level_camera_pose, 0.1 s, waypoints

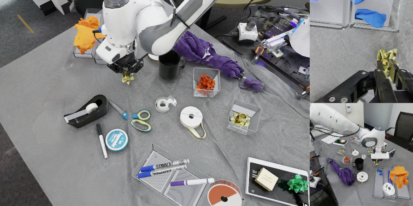R -107 726 497, -3 100 0, 100 3 2, 16. Camera 777, 0 89 46, 100 0 0
R473681374497600500600503502016

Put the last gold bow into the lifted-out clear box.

R479665374500600501600500502000
